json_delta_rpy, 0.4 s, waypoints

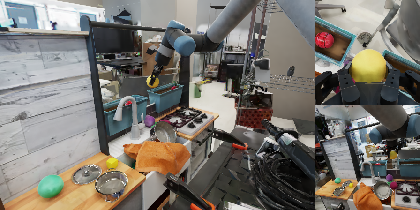R 793 -231 356, 43 7 -90, 43 -89 14, 54. Camera 181 459 550, 61 -72 -34, -76 -65 0

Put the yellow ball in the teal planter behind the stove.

{"arm": {"position": {"x": 23.9, "y": -145.1, "z": -24.6}, "rotation": {"roll": -3.5, "pitch": -5.1, "yaw": -0.6}, "grip": 0.17}}
